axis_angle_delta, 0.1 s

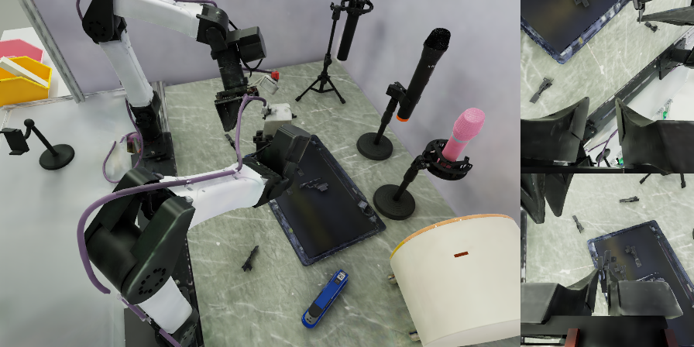R 294 4 148, 20 88 -44, 97 -23 -1, 16. L 228 127 156, 6 -62 -79, -39 -74 55, 43. Camera 118 -482 741, 19 59 -79, 96 -29 1

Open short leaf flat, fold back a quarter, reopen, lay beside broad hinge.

right position: 6.7 -5.0 -4.6; rotation: -0.91 0.01 -0.41 17.8; gripper: 0.0
left position: 1.9 5.0 -3.8; rotation: 0.19 -0.63 -0.75 29.6; gripper: 4.4
